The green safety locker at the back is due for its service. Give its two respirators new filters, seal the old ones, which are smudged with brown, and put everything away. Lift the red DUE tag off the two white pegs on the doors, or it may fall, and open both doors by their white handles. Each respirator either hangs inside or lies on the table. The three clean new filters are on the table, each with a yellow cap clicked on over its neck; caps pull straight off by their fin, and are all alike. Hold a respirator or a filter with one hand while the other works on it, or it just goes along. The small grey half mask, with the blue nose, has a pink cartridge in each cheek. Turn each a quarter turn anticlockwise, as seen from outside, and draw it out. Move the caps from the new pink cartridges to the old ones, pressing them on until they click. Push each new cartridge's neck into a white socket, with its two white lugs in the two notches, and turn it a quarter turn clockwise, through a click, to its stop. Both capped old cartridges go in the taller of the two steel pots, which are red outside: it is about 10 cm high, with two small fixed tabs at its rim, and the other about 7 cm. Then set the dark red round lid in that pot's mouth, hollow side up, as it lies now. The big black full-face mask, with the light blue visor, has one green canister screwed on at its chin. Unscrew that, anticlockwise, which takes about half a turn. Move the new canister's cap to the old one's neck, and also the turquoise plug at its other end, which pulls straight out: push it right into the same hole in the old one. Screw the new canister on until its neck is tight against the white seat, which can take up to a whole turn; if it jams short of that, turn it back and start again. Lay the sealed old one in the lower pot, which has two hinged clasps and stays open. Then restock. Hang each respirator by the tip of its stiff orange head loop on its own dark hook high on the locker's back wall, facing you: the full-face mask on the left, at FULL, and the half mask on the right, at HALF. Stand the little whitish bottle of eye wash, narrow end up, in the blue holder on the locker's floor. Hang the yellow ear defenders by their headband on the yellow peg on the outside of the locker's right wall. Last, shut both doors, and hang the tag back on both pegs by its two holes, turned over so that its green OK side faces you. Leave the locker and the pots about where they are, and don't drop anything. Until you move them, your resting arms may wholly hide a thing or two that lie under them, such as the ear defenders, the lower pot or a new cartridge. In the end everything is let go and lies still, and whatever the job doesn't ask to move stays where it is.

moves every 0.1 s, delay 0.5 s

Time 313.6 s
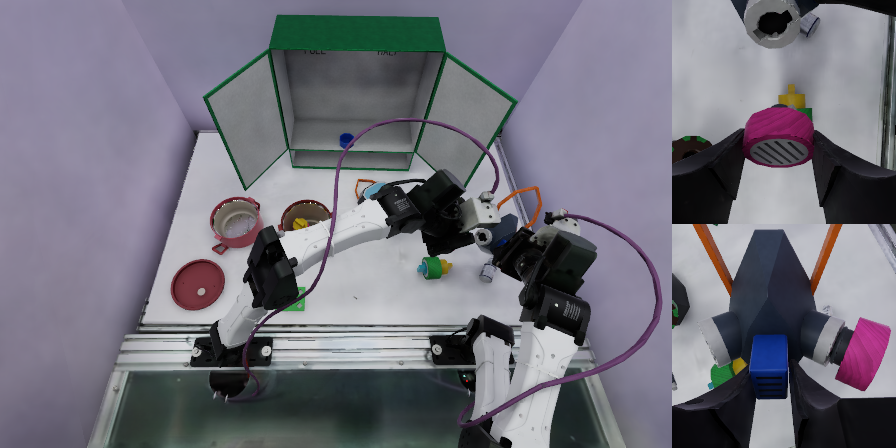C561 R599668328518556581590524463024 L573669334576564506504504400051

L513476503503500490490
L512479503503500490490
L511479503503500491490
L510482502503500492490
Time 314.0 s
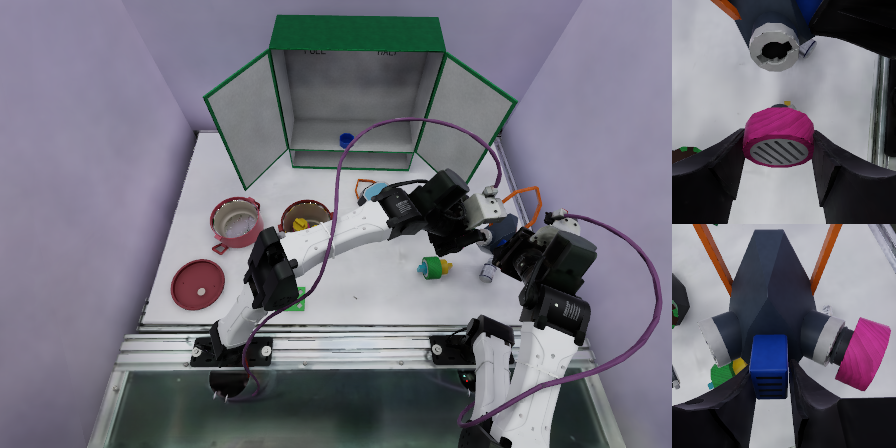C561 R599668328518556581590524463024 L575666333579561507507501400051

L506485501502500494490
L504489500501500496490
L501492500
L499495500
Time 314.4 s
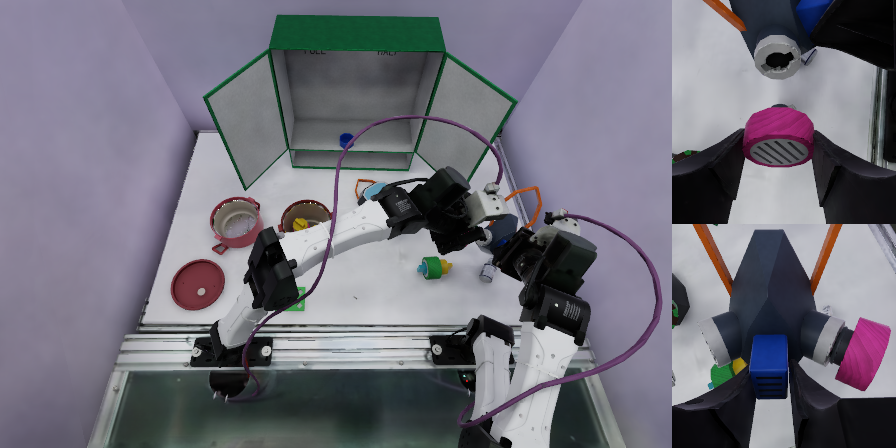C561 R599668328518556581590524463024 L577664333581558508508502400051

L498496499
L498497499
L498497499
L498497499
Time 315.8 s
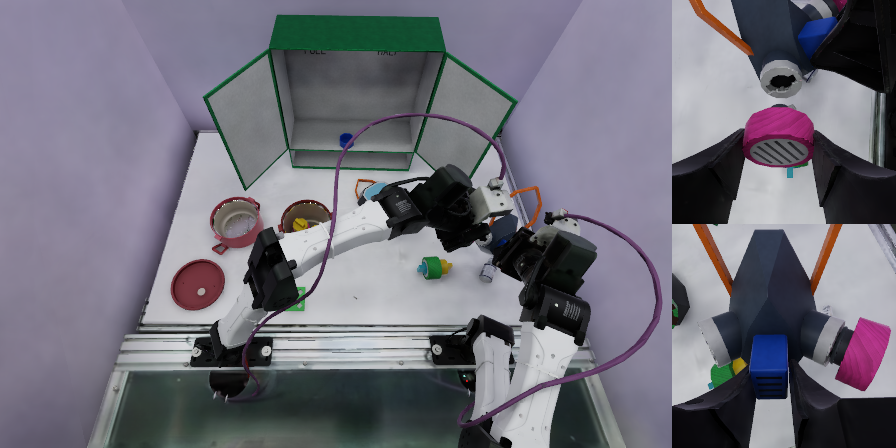C561 R599668328518556581590524463024 L579660334585553509509503400051

L500504500
L502505500
L505506501
L509507501
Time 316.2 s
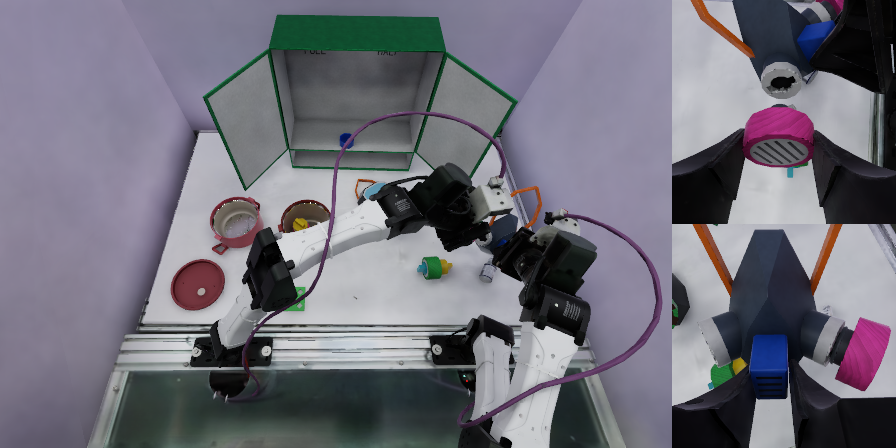C561 R599668328518556581590524463024 L579659334585552509509503400051

L512508502499501500490
L514515502
L515526501497501504490
L514534501497501505490
L513535500497501506490
L511532499497501505490
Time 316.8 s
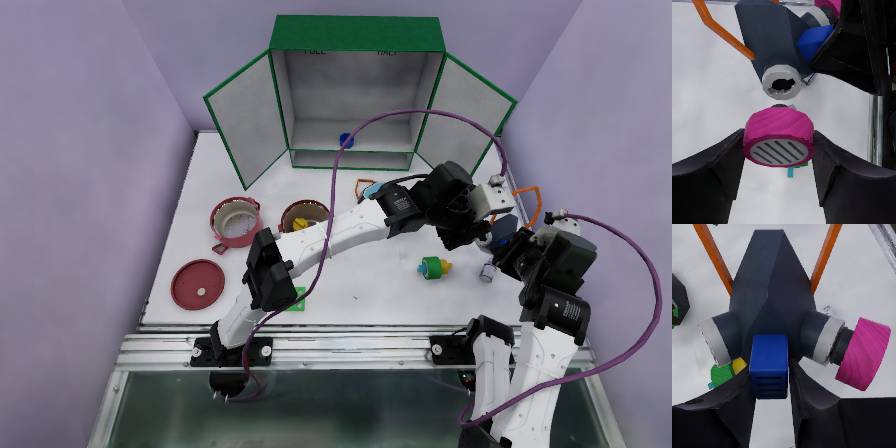C561 R599668328518556581590524463024 L579656334586550510509504400051

L511527500498501504490
L509525500498500504490
L508524500498500504490
L507524499498500504490
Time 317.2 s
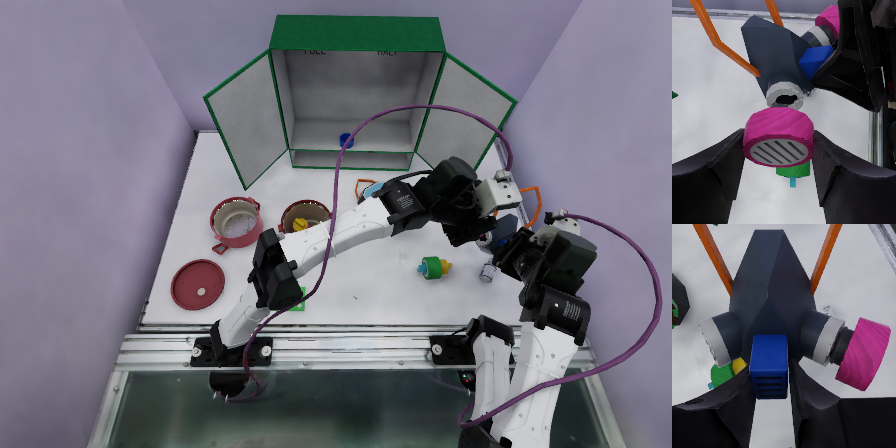C561 R599668328518556581590524463024 L582655335587549509508504400051

L507525500498500504490
L507525500498500504490
L506525500498500504490
L505524500498500504490
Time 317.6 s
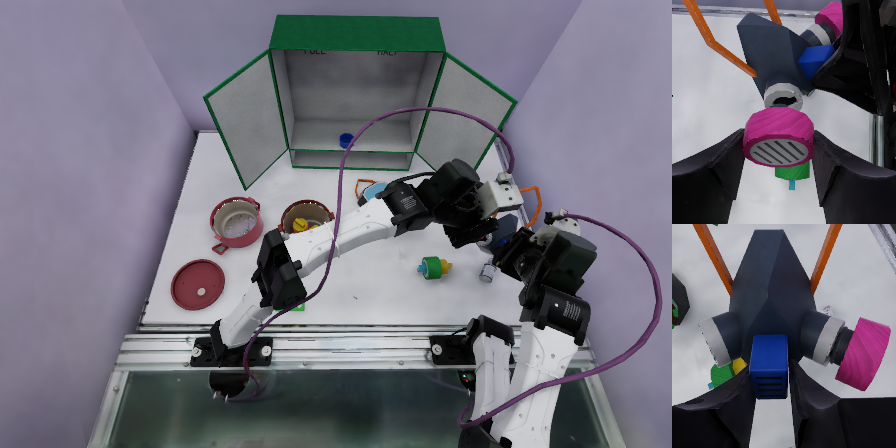C561 R599668328518556581590524463024 L583656335587549509508503400051

L503516500
L501506501
hold
L500497501
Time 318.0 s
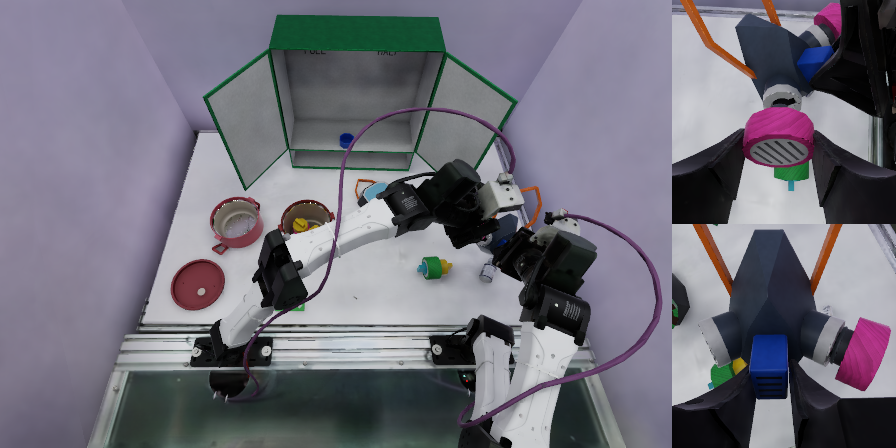C561 R599668328518556581590524463024 L584656335587549509508503400051

L499497501
L500497501
L500497501
L500497501
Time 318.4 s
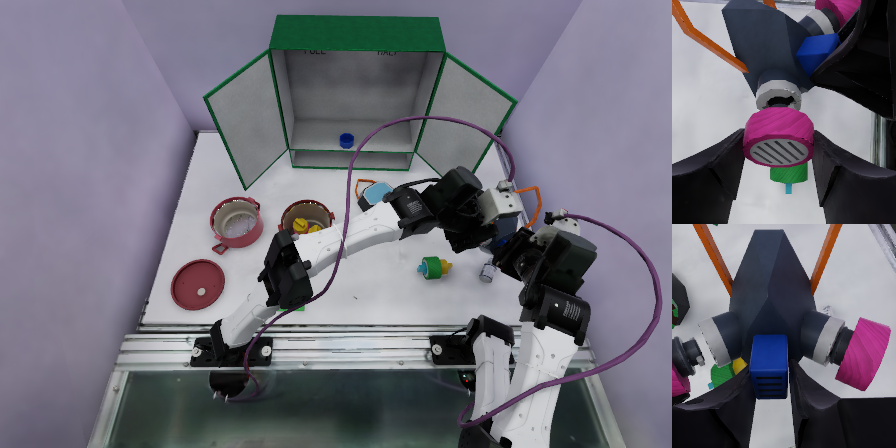C561 R599668328518556581590524463024 L585663334585553507508501400051

L500498501
hold
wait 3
L500502501
L501502501
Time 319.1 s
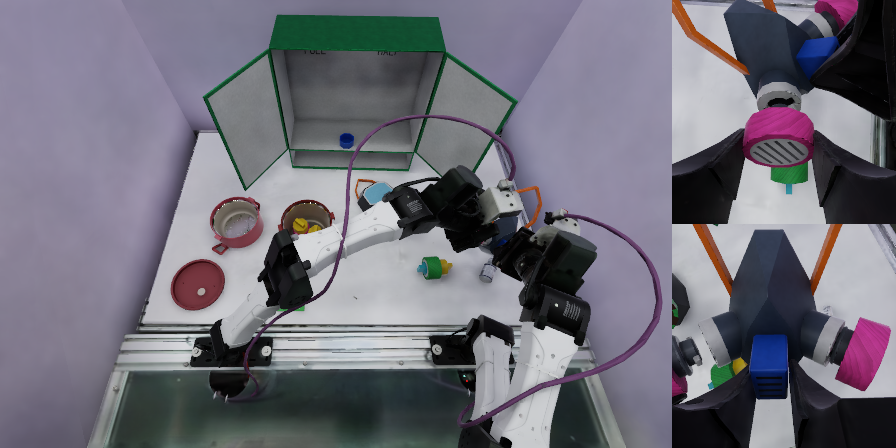C561 R599668328518556581590524463024 L585662334585552507508502400051

L501503501
L502503502
L503504502
L504504502
L504505502
L504504501
L503504501
L503504501
L504505500
L506506500
L508507500
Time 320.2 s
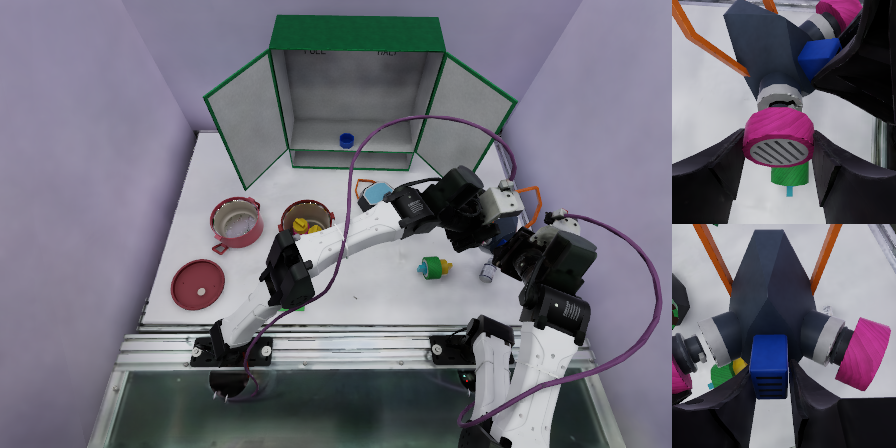C561 R599668328518556581590524463024 L586663335585552507508502400051

L507507500
L507507500
R498500500 L507508500
R497499500 L507508500
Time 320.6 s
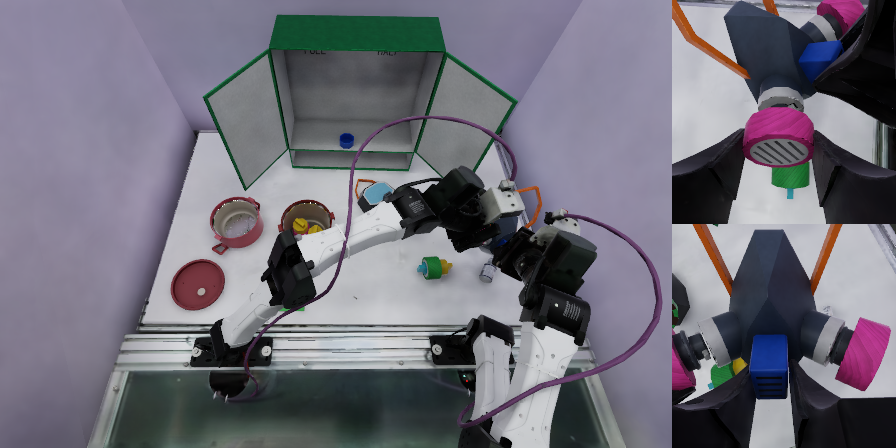C561 R599668328518556581590524463024 L587663335585552507508502400051

R497499500 L507508500
R497499500 L506508500
R497499500 L505508500
R497499500 L505508500
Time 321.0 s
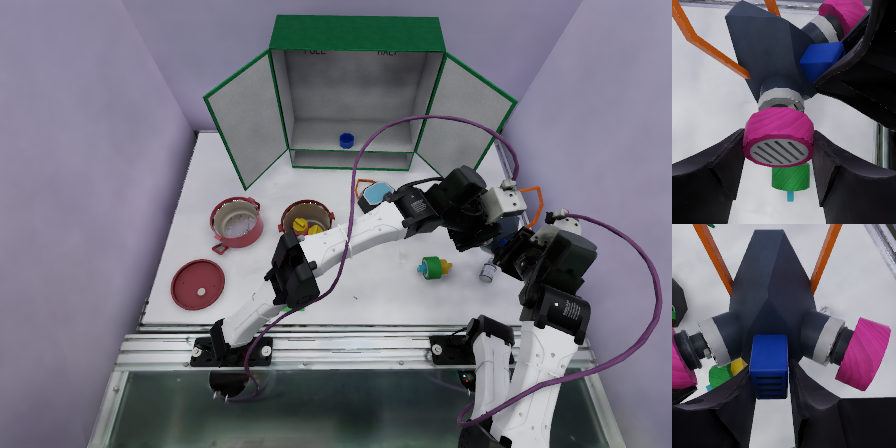C561 R600668328519556580590523462024 L588663335585553507508501400051

R497499500 L505508500
R497499500 L505508500
R497500500 L505507500
R497499500 L505507500
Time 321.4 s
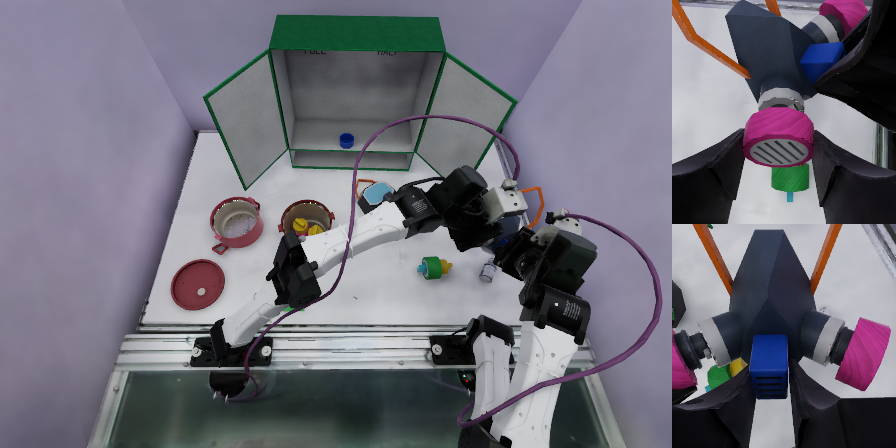C561 R600668328520556580589523461024 L588663335585553507508501400051

R496499500 L504507500
R496499500 L503506500
R496499501 L503506500
R496499501 L502507500505503501490
R496499501 L502508500510506501490
R496499501 L501509502509505501490
R495498501 L499508503506503501490
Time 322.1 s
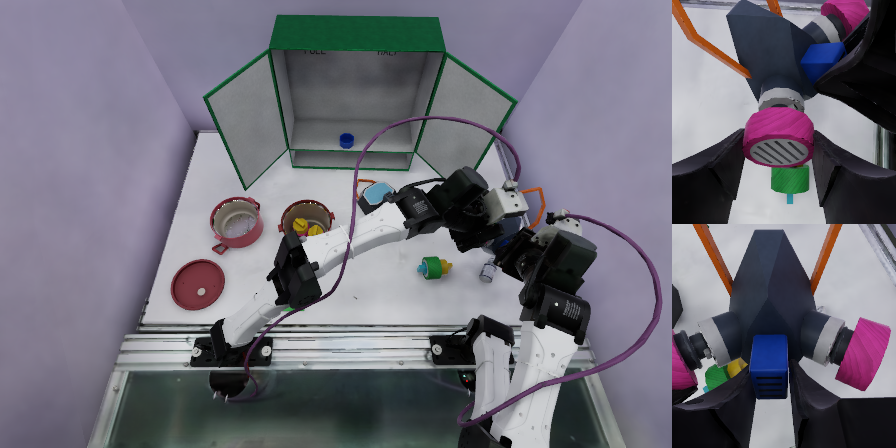C561 R601668327521557580589522460024 L588664335585553507508502400051

R493494503503497501490 L497504504499498500490
R493492504505496501490 L497501505493495499490
R492491504505496501490 L496501505488492499490
R492491504505496501490 L496501505485490499490
R492492504505496501490 L497500503491494499490
R492492504505496502490 L498500501498499500490
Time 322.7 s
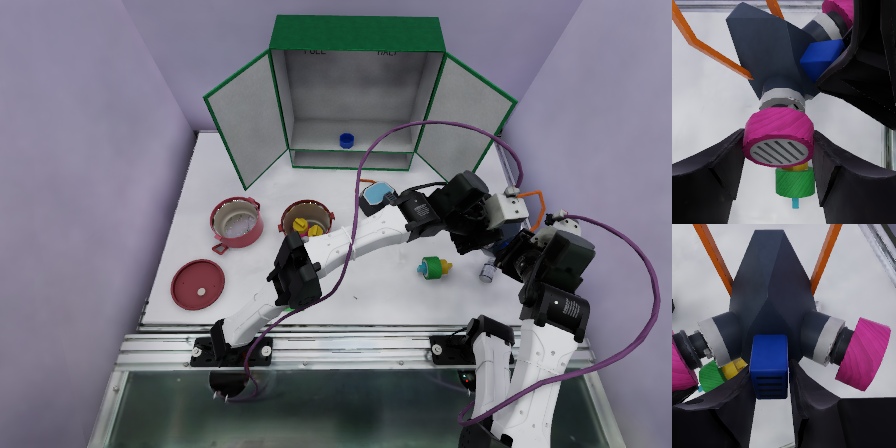C561 R601670327523559577588521458024 L589666335585552507505506400051

R492492504505496502490 L498500502506504501490
R492492504504496502490 L498500502511507502490
R492492504504496502490 L498499504509505501490
R492493504504496502490 L498498505504502501490
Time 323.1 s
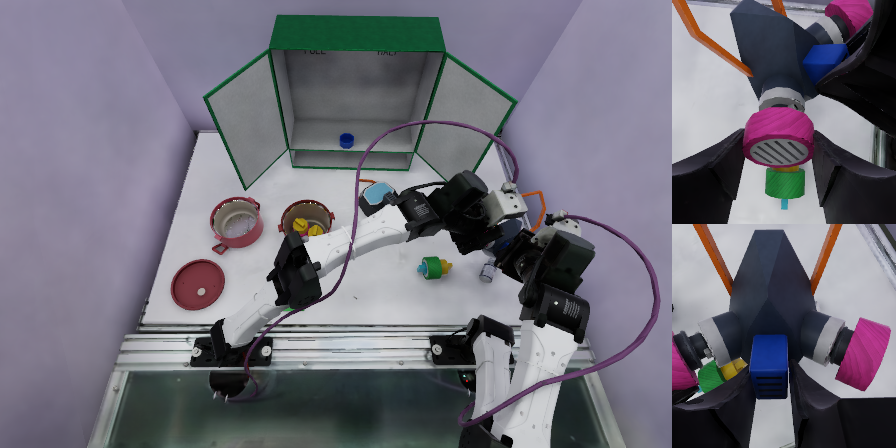C561 R601670327523559577588520458024 L589666335585552507510497401051

R492493504504496502490 L498498505
R492493504504496502490 L498498504
R492493504504496502490 L498498504
R492493504504496502490 L498498504
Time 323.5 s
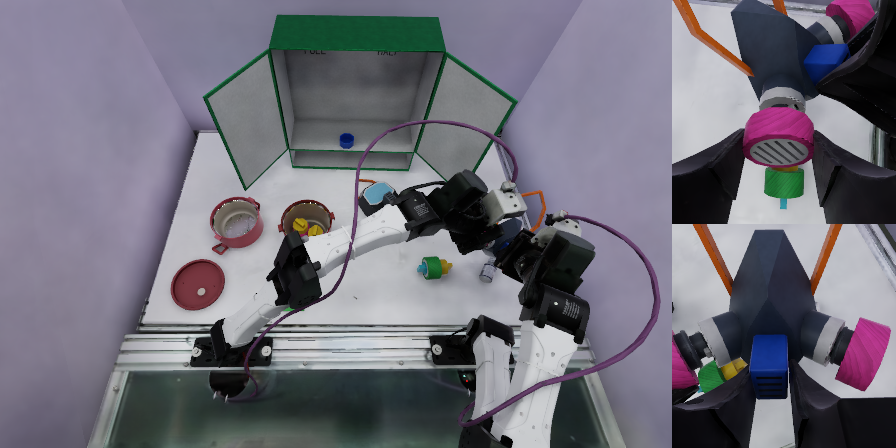C561 R601670327523559578589520458024 L589666335585552507509499400051

R493493504504496502490 L498498504
R492493504504496502490 L498498504
R492494504504496502490 L498499504
R493494504504496502490 L498499504
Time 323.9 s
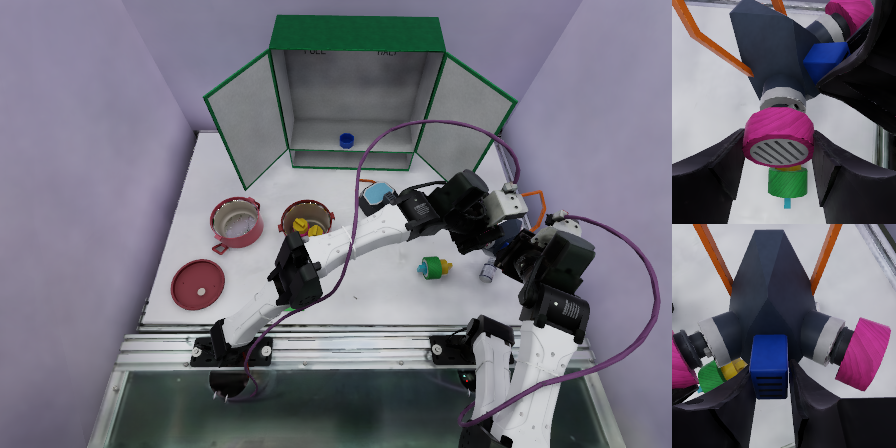C561 R601670327523559578589520458024 L589666335585553507508500400051

R493494504504496502490 L498499504
R493494504504496502490 L497498504
R493494504504496502490 L495497504
R493494504504496502490 L492495504
R493494504504496502490 L488493503
R493494504504496502490 L484491503
R493494504504496502490 L481489503
R495494504503498501490 L483488502
R501496502 L485486503
R506497501500503498490 L486485502
R507497501500504498490 L488486503
R507497501500504498490 L488485502
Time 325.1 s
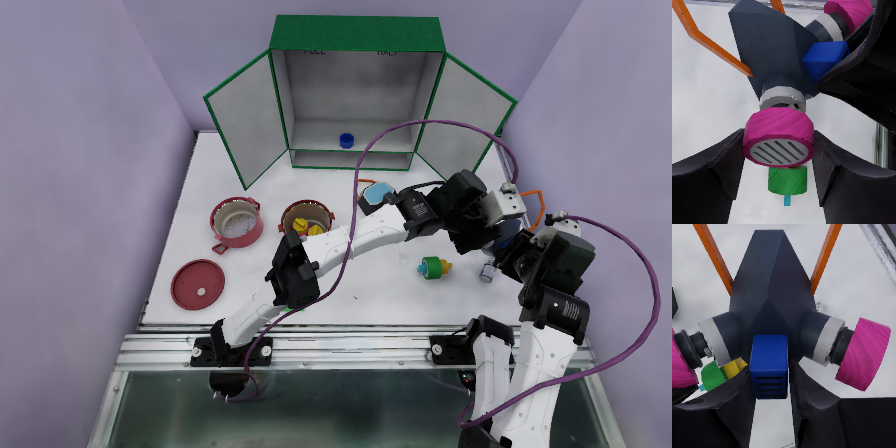C561 R600669327520557579589522461024 L588666335585553507508500400051

R507497501500504498490 L488486502
R507497501500504498490 L488486502
R507497501501503498490 L488485502
R507497500501503497490 L490485500
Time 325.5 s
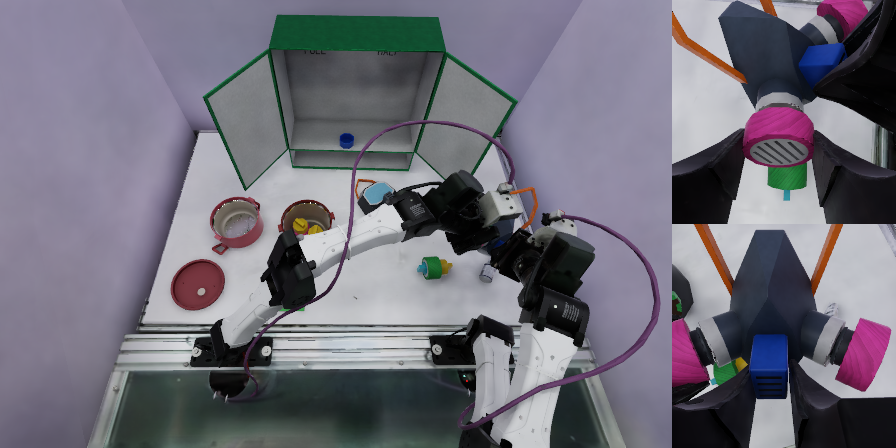C561 R598669327516557581590525465024 L587666335584553508509500400052

R508497500501503497490 L491486499
R507499499500503497490 L493489498
R506501497498503498490 L495493497
R505504496497503498490 L498497498
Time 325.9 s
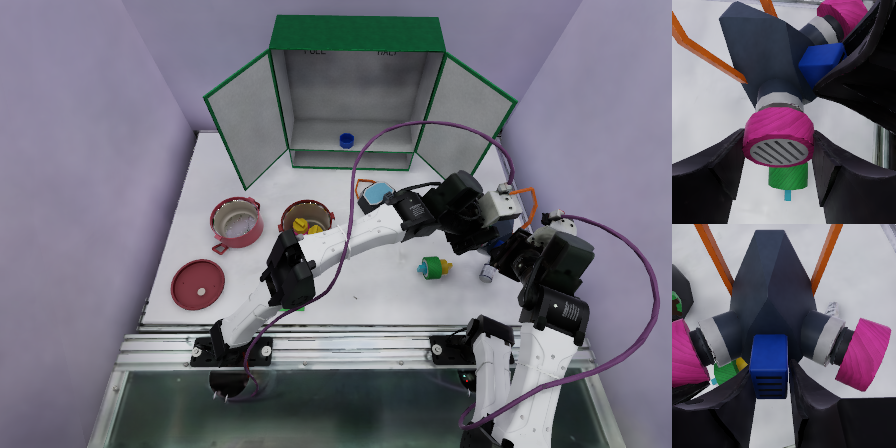C561 R597669328515557581590525465024 L586666335584553508508501400052

R502506495497502499490
R501507495497501500490
R499507496497500501490 L502499501
R498507496497499501490 L502499501
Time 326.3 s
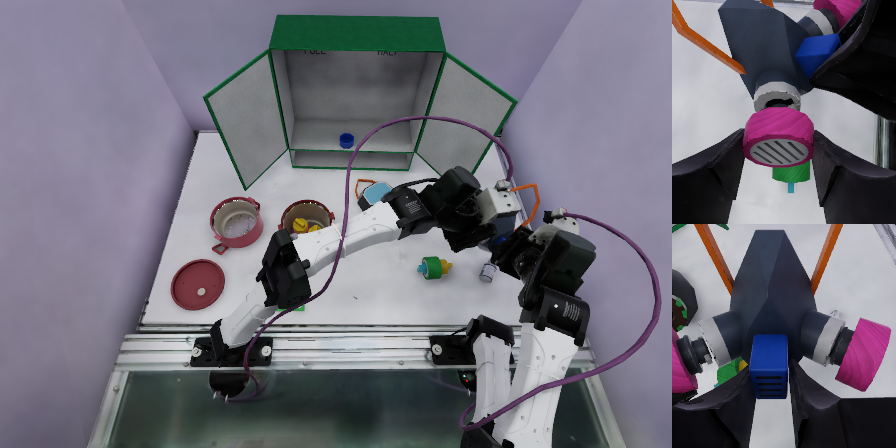C561 R598667329517554583590525465024 L584663335585553508508502400052

R497506497497499501490 L502499502
R497506497 L502499501
R498504498 L502499501
R499503499 L502499501
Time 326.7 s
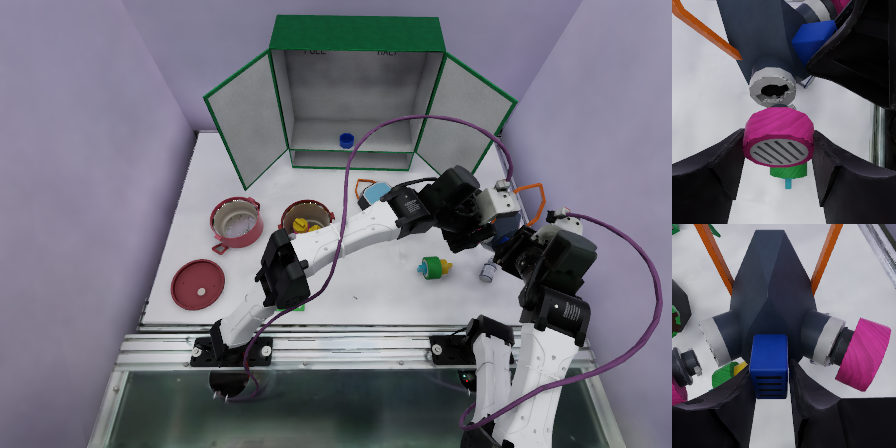C561 R600667329520554582590523463024 L584663334584553507507501400052

R500502499 L502499501
L502499501
L502499501
L502499501
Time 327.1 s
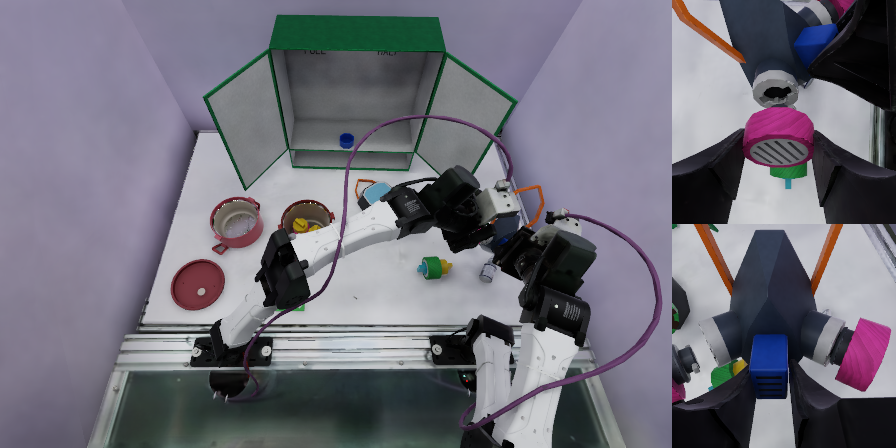C561 R599667328520555581590523462024 L584663334584553507507501400052

L502499501
L502499501
L502499502
L503500502
L504500502
L505502502501501499490
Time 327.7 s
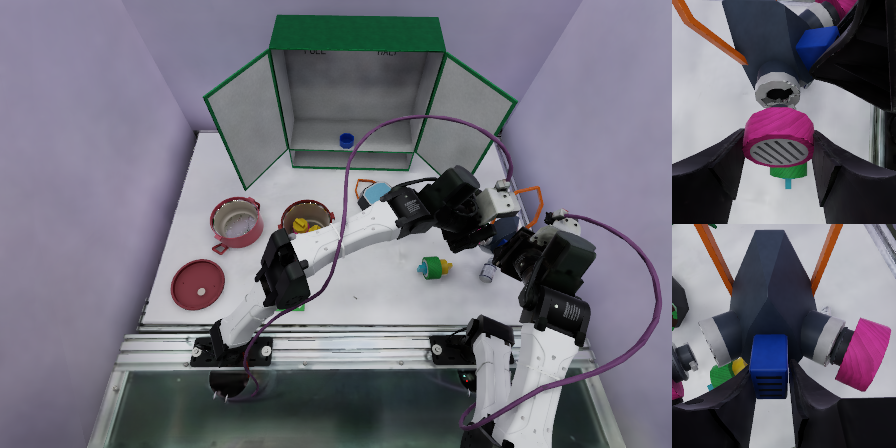C561 R599668328520556581590523462024 L584663334584553507507501400052

L505506502
L505511502
L504512501
L504512501
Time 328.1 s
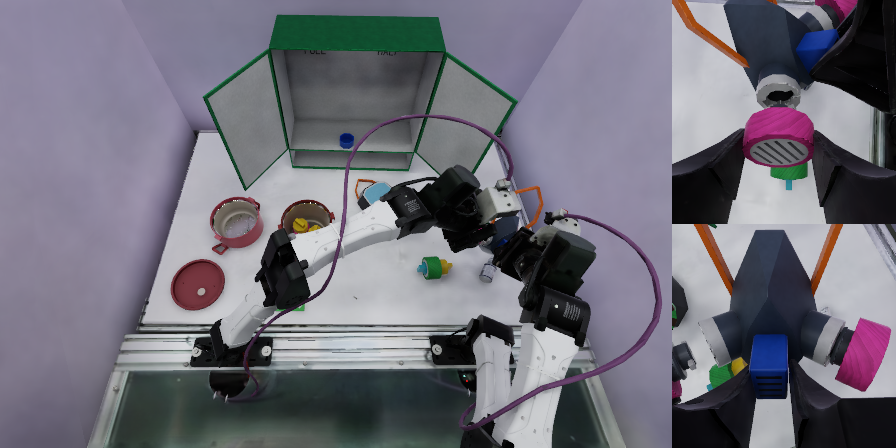C561 R599668328520556581590523462024 L584661334585552507507502400052

L503515501499501503490
L503516501499501503490
L502516501499501503490
L501517500498501503490
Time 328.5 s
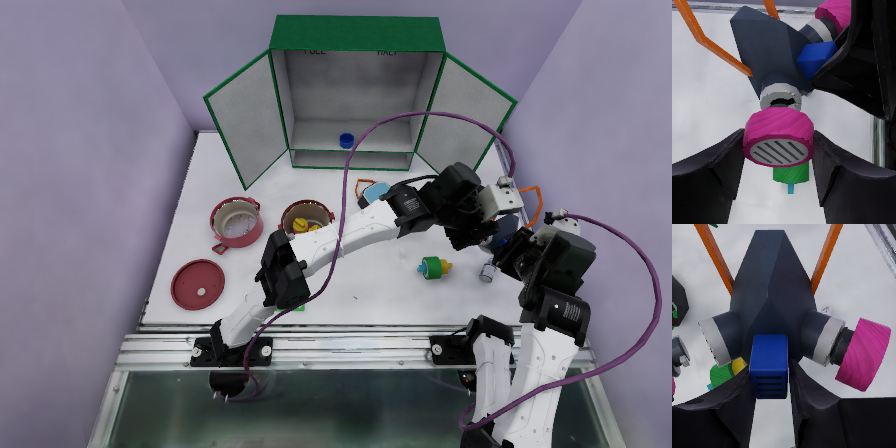C561 R599668328519556581590523463024 L585659335586550508507503400052

L500513499499501503490
L499507499
L499504499
L498502499
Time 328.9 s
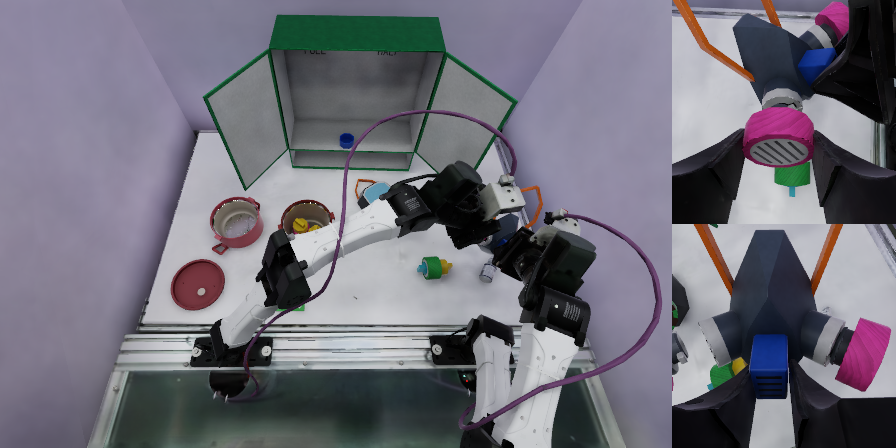C561 R599668328519556581590523463024 L585659335587549508507503400052

L498502499
L498502499
L499501499
hold
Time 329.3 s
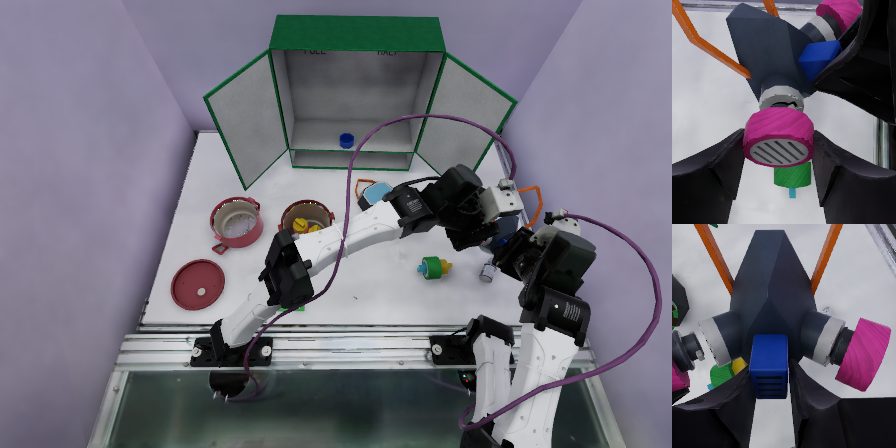C561 R599668328519556581590523463024 L586662335586551507506503400052

hold
hold
hold
hold
L501499499
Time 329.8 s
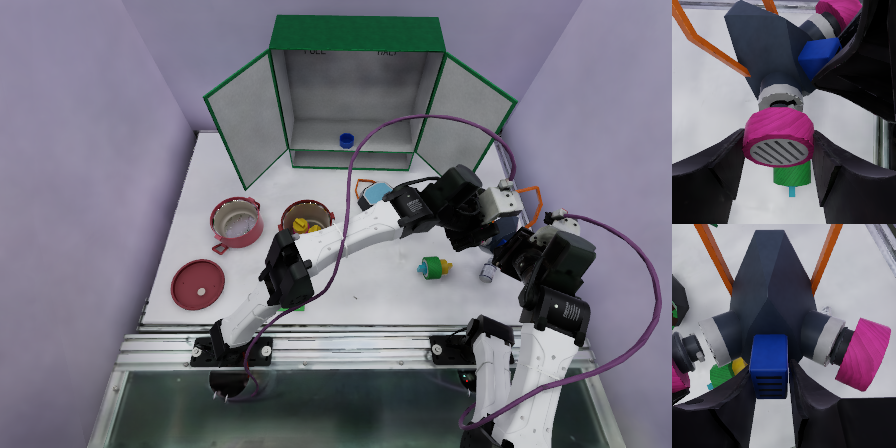C561 R599668328519556581590523463024 L586662335585552506506502400052

L501499498
L502501497
L502502497
L502502498
L503503499
L503503500
L504504500
L505504500
L506504500
L508503501
L510501501
L509499500
L508502499
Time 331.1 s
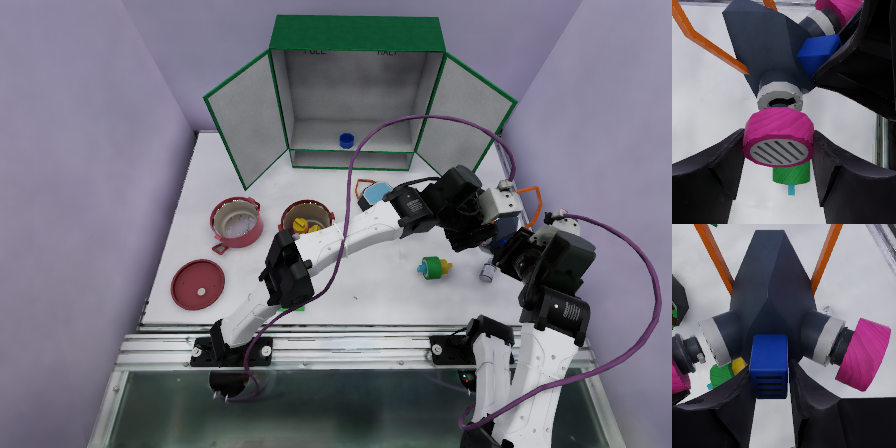C561 R599668328519556581590523463024 L585663335585553506506502400052

R498500501 L508504499
R498499501 L507503500
L505502500
L503501500
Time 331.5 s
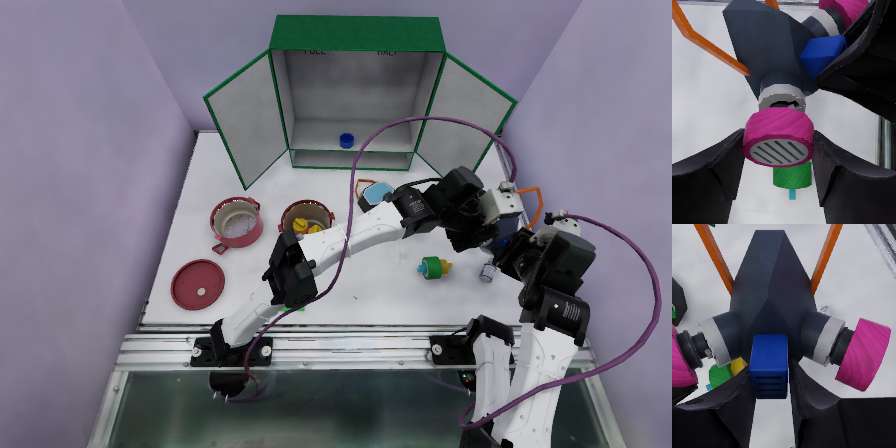C561 R599668327520556580590523462024 L587664335585553506506502400052

L502500500
L502500500
L502500500
L503500500
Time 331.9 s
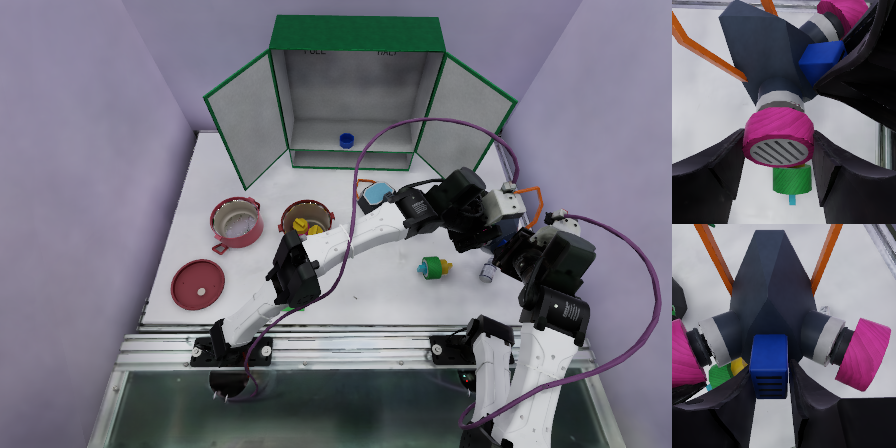C561 R599668328520556580590523462024 L588665335585552505505502400052

L502500500
L502500500
hold
hold
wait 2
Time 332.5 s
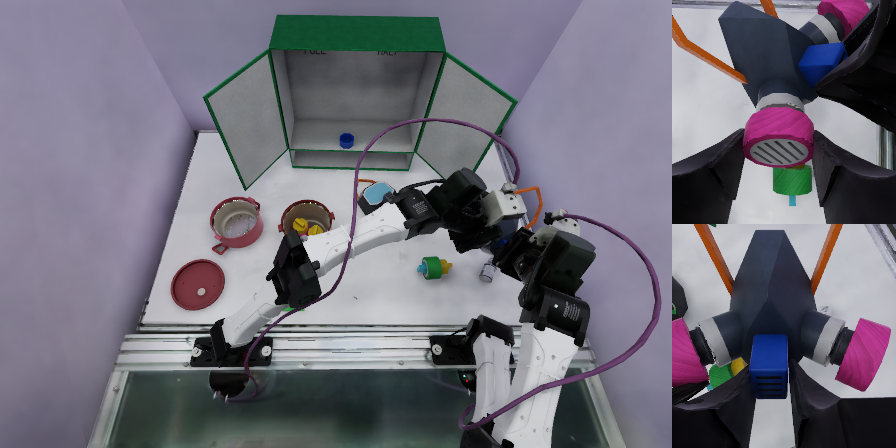C561 R599668328519556581590523462024 L589665335585553506506503400052

L501499500505503499490
L501499500509505500490
L501500500519511501490
L500499500526515502490
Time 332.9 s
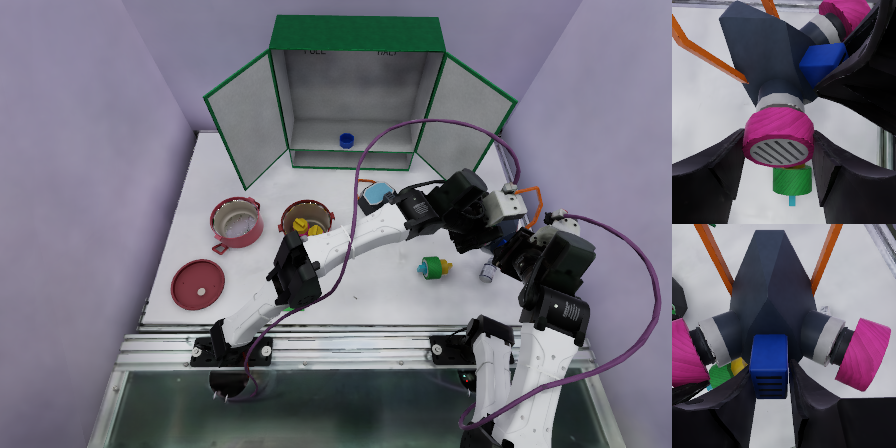C561 R599668328520556580590523462024 L589665335585553507506503400052

R498499501 L499498500532519503490
R495498501502498502490 L496497500535520504490
R494497501502497502490 L495496500537521504490
R494497501502497502490 L495496500538521504490
R495497501502497502490 L496495500538521504490
R495497501502497502490 L496496501538521504490
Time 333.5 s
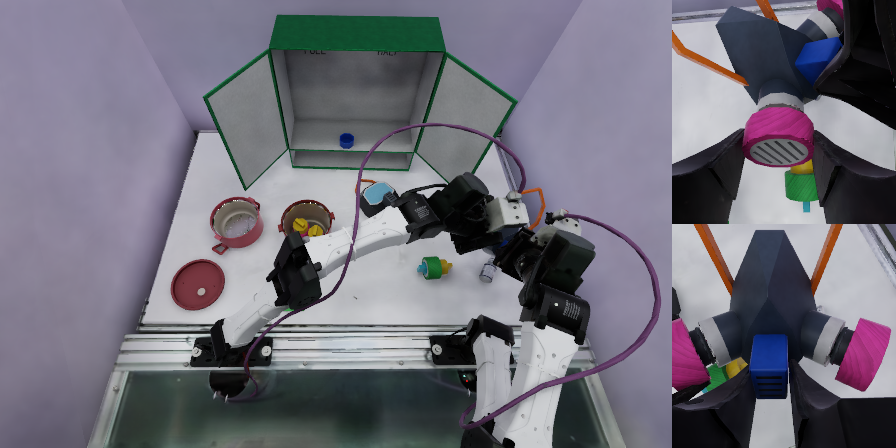C561 R601669327522557579589521460024 L590666335585552506498516401052

R495498501502498502490 L496496502538521504490
R495498502502497501490 L496497502538521504490
R496499502 L497497502538521505490
R496499502 L497497502539522504490
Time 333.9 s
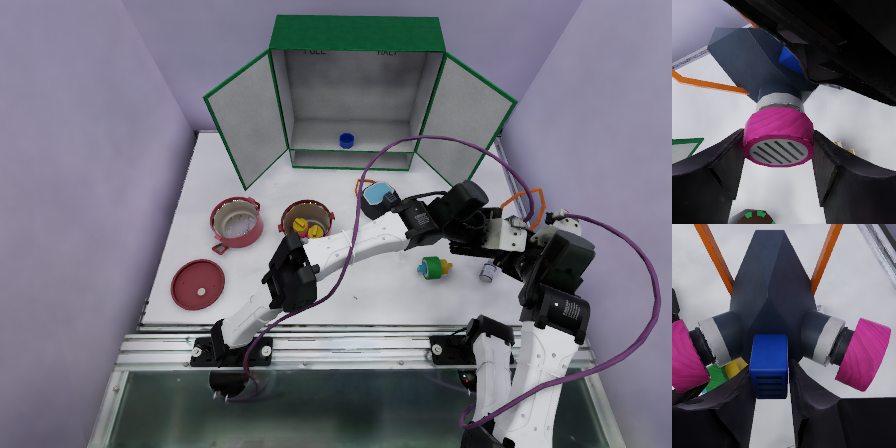C561 R601669327522557579589521460024 L590666334585552506479545413052

R496500502 L497497503539522504490
R496500501 L497498503539522504490
R496500501 L497498504538521504490
R496501501 L496498506538521504490
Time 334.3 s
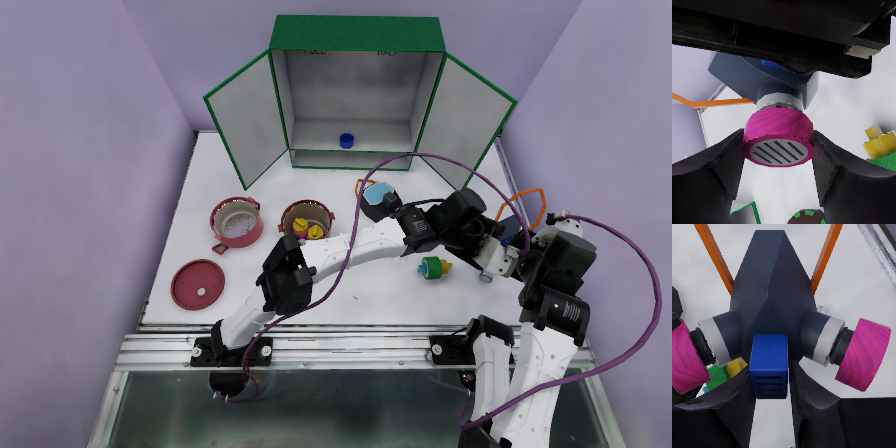C561 R601668327522556580589522460024 L590666333585552506463568437052

R496501500 L496498506533518503490
R496501500 L497498505529516503490
R496502500 L498498503520511502490
R496502500 L498498502513507501490
